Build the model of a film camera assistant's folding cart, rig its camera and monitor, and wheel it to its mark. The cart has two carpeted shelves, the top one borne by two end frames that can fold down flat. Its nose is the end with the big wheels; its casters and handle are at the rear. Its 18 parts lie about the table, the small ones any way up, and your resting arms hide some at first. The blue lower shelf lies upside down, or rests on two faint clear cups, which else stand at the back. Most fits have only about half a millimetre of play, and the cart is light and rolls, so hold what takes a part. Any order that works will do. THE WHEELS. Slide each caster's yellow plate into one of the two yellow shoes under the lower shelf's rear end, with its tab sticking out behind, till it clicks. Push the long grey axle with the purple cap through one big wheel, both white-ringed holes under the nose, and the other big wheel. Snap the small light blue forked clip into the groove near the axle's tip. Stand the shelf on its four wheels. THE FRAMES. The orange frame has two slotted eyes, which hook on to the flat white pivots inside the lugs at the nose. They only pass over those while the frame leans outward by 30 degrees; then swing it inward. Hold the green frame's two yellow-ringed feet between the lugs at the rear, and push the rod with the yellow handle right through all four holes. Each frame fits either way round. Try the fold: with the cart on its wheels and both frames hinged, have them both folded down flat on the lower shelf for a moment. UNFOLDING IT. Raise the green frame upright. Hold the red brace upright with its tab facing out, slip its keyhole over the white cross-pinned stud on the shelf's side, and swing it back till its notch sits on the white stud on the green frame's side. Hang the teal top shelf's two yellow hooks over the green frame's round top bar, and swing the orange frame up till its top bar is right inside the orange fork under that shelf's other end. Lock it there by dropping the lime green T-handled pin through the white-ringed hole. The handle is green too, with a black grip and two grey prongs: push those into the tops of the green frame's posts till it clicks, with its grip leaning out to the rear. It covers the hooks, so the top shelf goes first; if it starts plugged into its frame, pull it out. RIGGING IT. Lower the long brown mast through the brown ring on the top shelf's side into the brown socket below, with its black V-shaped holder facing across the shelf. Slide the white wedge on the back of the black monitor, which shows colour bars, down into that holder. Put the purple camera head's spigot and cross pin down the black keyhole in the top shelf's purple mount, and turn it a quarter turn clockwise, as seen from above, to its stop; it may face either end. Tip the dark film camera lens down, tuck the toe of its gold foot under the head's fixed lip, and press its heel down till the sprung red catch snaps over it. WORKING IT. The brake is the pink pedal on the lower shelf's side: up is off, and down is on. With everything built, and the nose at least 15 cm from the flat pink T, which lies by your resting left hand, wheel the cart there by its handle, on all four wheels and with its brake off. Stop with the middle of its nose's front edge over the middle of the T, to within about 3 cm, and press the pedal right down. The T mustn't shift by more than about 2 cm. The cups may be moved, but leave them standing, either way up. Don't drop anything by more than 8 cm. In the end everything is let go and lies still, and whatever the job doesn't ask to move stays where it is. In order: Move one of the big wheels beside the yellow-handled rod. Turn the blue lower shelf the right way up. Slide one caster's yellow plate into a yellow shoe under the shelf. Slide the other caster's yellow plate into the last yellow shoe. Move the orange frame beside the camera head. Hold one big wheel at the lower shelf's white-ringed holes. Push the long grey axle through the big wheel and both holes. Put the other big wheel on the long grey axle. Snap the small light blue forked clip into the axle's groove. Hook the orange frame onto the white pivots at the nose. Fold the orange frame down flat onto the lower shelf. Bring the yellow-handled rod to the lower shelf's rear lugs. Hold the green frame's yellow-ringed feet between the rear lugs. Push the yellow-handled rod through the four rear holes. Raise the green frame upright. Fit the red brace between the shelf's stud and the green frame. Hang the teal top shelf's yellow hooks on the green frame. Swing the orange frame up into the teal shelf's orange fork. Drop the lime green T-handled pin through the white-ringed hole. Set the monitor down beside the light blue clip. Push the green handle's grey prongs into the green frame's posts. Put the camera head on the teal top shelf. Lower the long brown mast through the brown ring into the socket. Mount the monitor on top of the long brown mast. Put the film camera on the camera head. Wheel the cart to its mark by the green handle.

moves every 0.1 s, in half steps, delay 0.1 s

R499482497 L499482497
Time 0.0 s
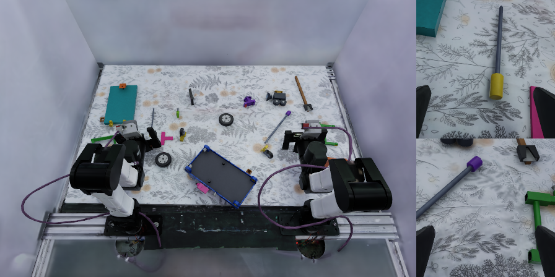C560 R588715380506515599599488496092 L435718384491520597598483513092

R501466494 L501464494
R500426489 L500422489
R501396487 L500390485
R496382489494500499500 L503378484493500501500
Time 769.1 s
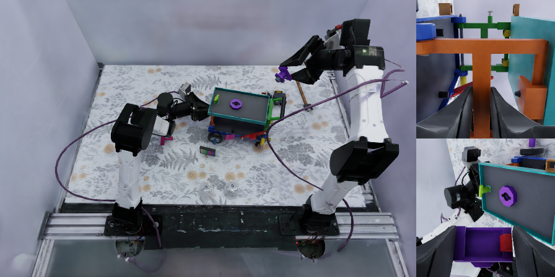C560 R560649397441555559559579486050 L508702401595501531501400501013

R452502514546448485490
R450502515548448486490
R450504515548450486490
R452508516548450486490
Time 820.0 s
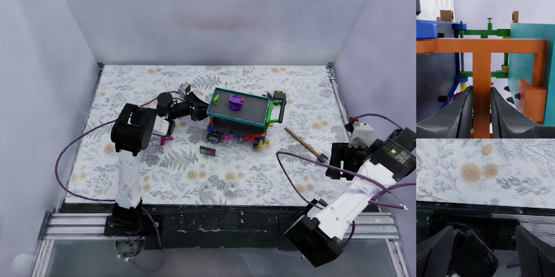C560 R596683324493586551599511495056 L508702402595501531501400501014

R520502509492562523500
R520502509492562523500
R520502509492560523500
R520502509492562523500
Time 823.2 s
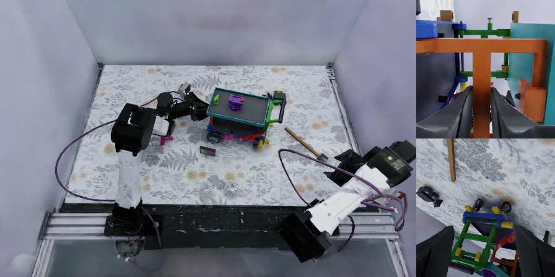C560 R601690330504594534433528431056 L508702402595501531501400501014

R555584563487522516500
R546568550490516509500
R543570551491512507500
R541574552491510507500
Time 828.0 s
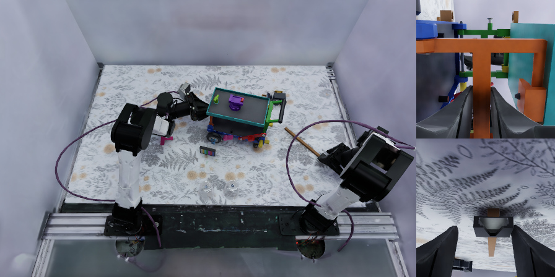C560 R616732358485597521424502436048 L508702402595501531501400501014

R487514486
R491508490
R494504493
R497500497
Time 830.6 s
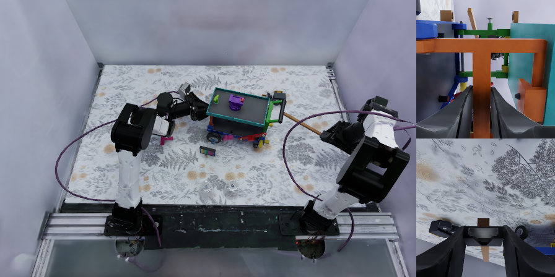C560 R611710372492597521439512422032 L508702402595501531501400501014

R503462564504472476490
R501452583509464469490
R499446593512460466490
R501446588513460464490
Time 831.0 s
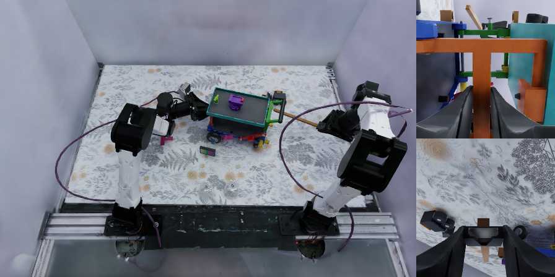C560 R609706382499598521454519413032 L508702402595501531501400501014

R503446584514460462490
R501444583512458462490
R501442583513458460490
R499440582513458460490
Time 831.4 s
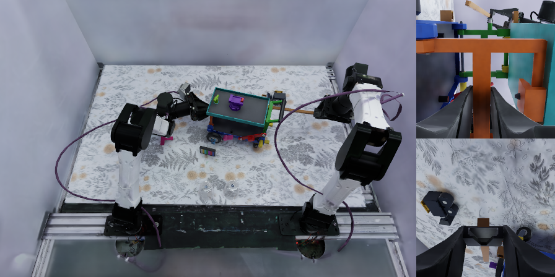C560 R606699394509596527477528407032 L508702402595501531501400501014

R499440578515460461490
R500438576515460461490
R501434574516460459490
R499430574516460459490
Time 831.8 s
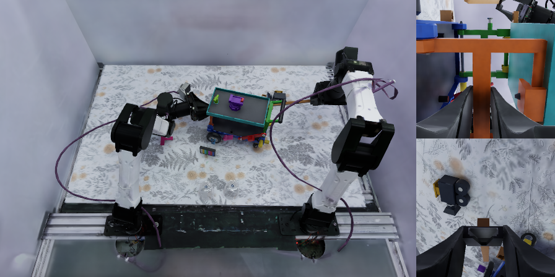C560 R603692404518592535503535406032 L508702402595501531501400501014

R495428572516460457490
R493426567516460457490
R490424563517462455490
R486420557519462456490
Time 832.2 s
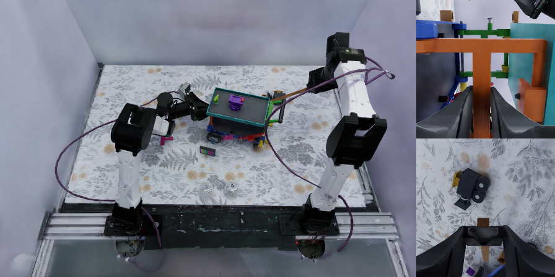C560 R598684413525586545529538412032 L508702402595501531501400501014

R482416556519462456490
R479412550522464455490
R477408549522464455490
R470406539524466454490
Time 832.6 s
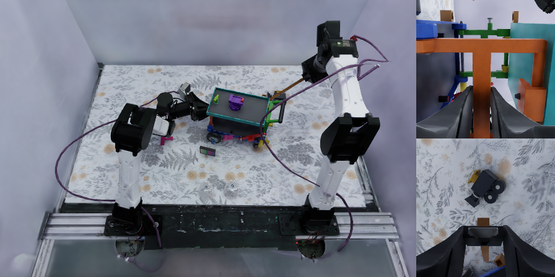C560 R592675418529578555553535422032 L508702402595501531501400501014

R465398540526466455490
R460396531529468454490
R457382529532468455490
R452374521537470455490
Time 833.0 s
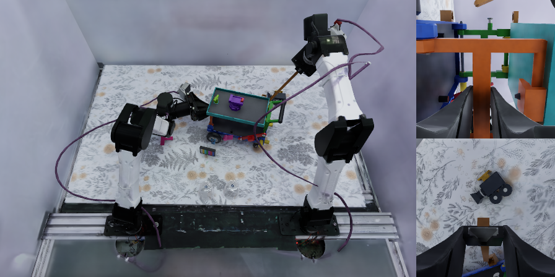C560 R583667420531570564573526437032 L508702402595501531501400501014

R448358510541470457490
R442346497546472459490
R439334485550474461490
R465354489545484472490
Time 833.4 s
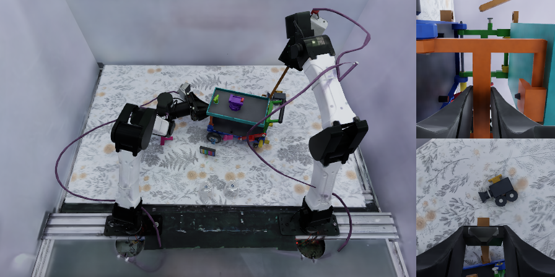C560 R570657419529558576588515455032 L508702402595501531501400501014

R467366481542488473490
R464380478538490473490
R450384470537488470490
R432376460539484471490
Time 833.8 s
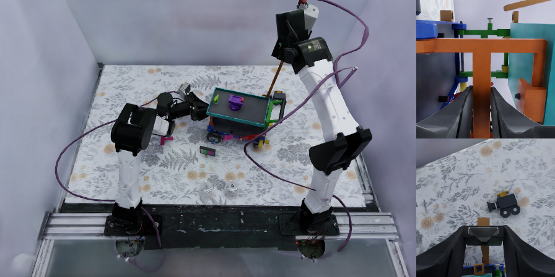C560 R561644415528545585594506466032 L508702402595501531501400501014

R448394458537488479490
R470414459532494486490
R488438467527498492490
R498442480528504497490
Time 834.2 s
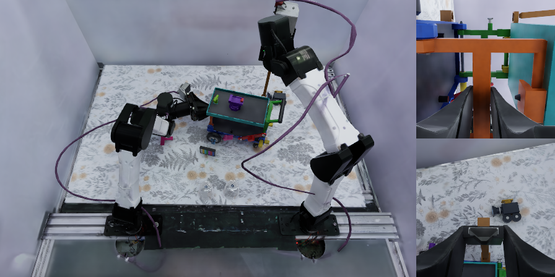C560 R551638407524535591597496476032 L508702402595501531501400501014

R503446493525504502490
R503452497524506506490
R508456497523506508490
R509460495520506509490
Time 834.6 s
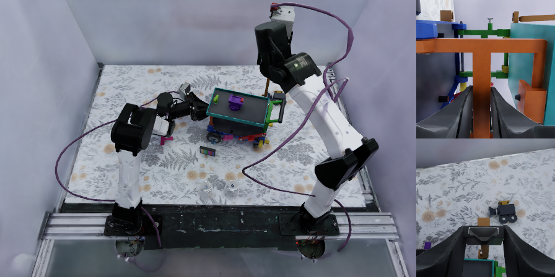C560 R551639406525533591597493476032 L508702402595501531501400501014

R506460492520504509490
R503464493520504509490
R502468494518504508490
R503466497518504510490
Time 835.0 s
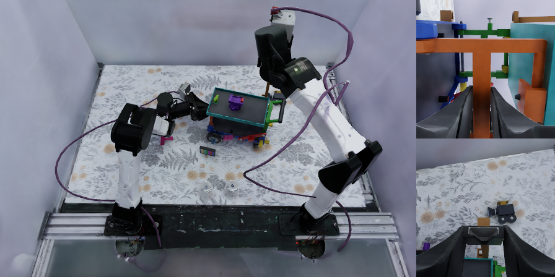C560 R551639404525530592597494475032 L508702402595501531501400501014

R502466501514502508490
R501466503514502508490
R503466503514502508490
R503466503514502508490
R501466503514502508490
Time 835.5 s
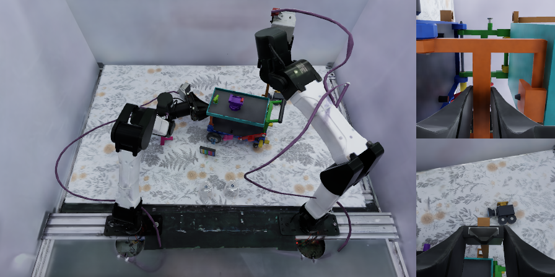C560 R551639404525530592597495475032 L508702402595501531501400501014

R501466503514502508490
R504470502512502507490
R504476500508502506490
R504486500506502502490
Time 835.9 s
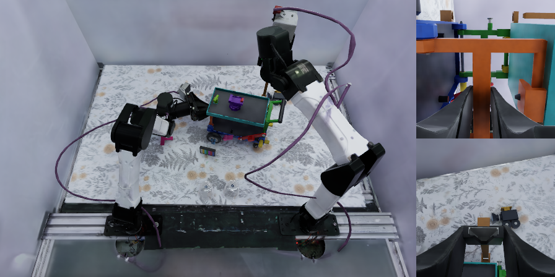C560 R551635404525526593597499475032 L508702402595501531501400501014

R502496501
hold
R502504501
R500504500
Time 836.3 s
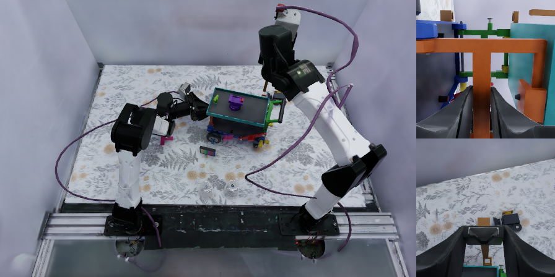C560 R551634404525524594597500474032 L508702402595501531501400501014

R500506500
R500504500
R500504500
R500506500
R500504500
R500504500
R503508499496500500490
R503512497494502499490
R503512497494502499490
R503510497
R501506498
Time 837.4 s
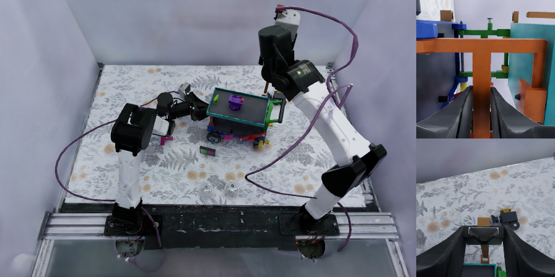C560 R551635404526526593597498474032 L508702402595501531501400501014

hold
hold
hold
hold
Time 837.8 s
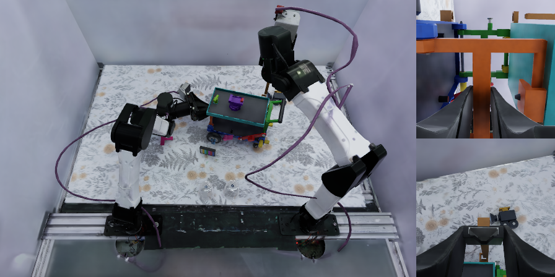C560 R552636403526526593597498474032 L508702402595501531501400501014

hold
hold
R498496504
R498496504
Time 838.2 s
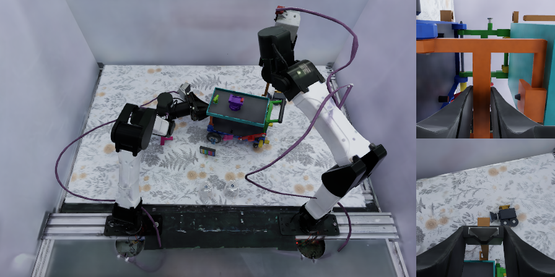C560 R552636403526527593596499473032 L508702402595501531501400501014

R498498504
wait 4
R502500501
R503500503499500502490
hold
hold
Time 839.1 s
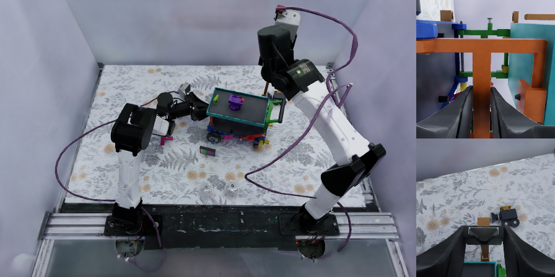C560 R551635404526527593596499473032 L508702402595501531501400501014

hold
hold
hold
R500506500
R500512500
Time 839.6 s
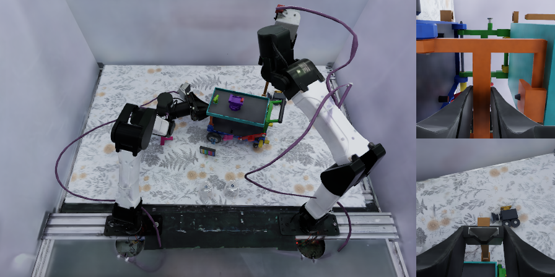C560 R551636404526527593596499473032 L508702402595501531501400501014

R500516500
R500520500
R500524500
R500518500
R501512498
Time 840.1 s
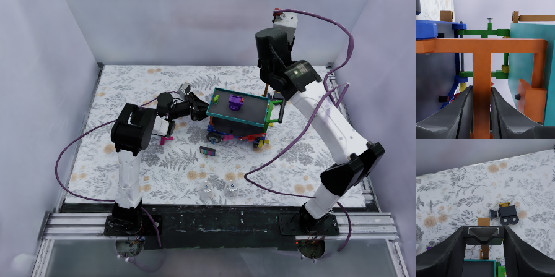C560 R551640404526529592596497473032 L508702402595501531501400501014

R502510494
R503508493
R503508493
R503508493
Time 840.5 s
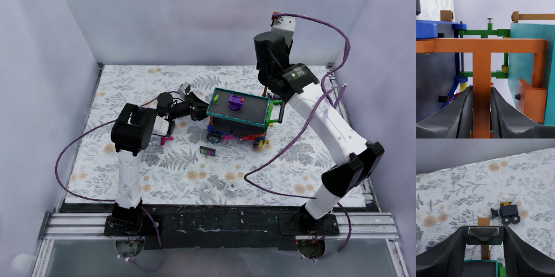C560 R551642405526529592596498473032 L508702402595501531501400501014

R503510493
R503506493
R503500493
R502496494
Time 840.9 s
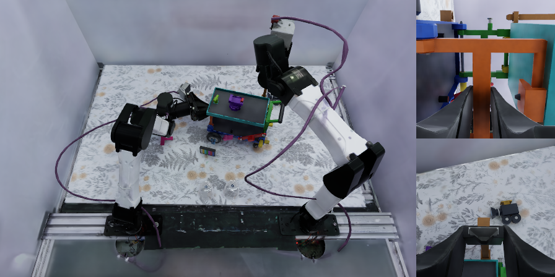C560 R551644405526529592596498473032 L508702402595501531501400501014

R503494493
R503494493
R503496493
R502494494
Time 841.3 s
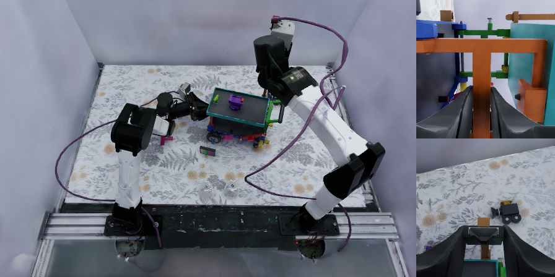C560 R551644404526528592596498473032 L508702402595501531501400501014

R502496496
hold
hold
R497504501
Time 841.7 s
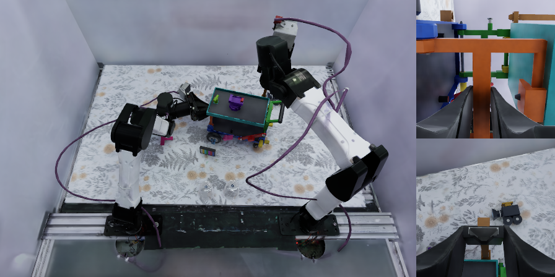C560 R552643404526527593596500473032 L508702402595501531501400501014

R497504501
R497504501
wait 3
R497516501
R497528501
R499540502
R500540500
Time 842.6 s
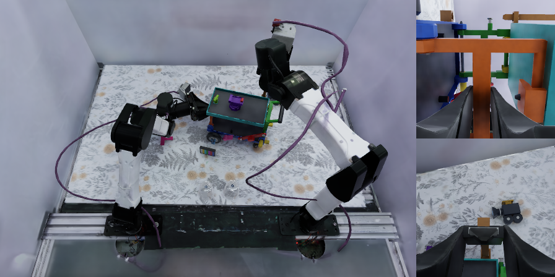C560 R551648404525528592597499474032 L508702402595501531501400501014

R501536498
R503534499
R503534499
R503534499
